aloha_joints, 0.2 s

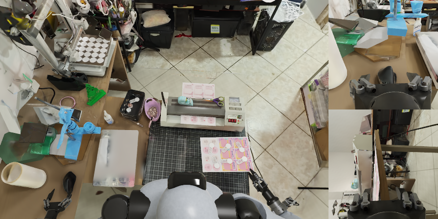R joints -109 25 9 74 126 -12 -76, 231 -422 -9, 86 49 -12, -9 -9 -99, 55. L joints 150 -69 -83 -102 -57 -14 37, 100 589 102, 86 6 -51, 8 -100 0, 85. Camera -16 42 1273, 45 3 -89, 2 -100 -2
[2.614, -1.212, -1.442, -1.788, -0.987, -0.239, 0.644, 0.95, -1.906, 0.440, 0.161, 1.290, 2.190, -0.211, -1.331, 0.61]

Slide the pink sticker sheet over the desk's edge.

[2.614, -1.212, -1.442, -1.788, -0.987, -0.239, 0.644, 0.96, -1.966, 0.533, 0.229, 1.350, 2.263, -0.148, -1.322, 0.41]
